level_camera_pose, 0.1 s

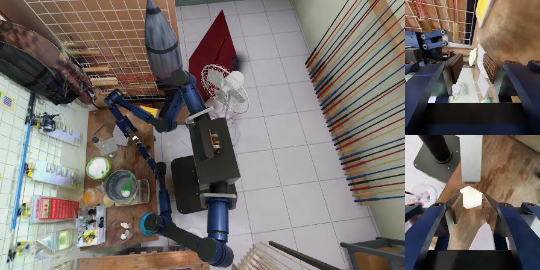R -477 1406 494, 23 91 -36, -80 -3 -60, 30. L -451 1401 462, -58 29 76, 21 96 -20, 35. Camera 1516, 0 94 34, 100 0 0
R381851373523591464420497440030 L387850365442529576521596480035

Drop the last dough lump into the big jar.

R381851373523591464420497440031 L386851366443529577521596480034
